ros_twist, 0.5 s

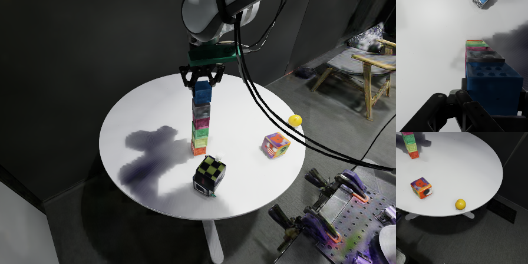R 660 120 306, -1 -1 -100, 43 90 -1, 54. Camera 228 486 687, 55 -45 -71, -62 -78 1

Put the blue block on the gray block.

twist: {linear: {x: 0.000, y: 0.000, z: -0.001}, angular: {x: 0.00, y: 0.00, z: 0.00}}
gripper: {position: 0.021}
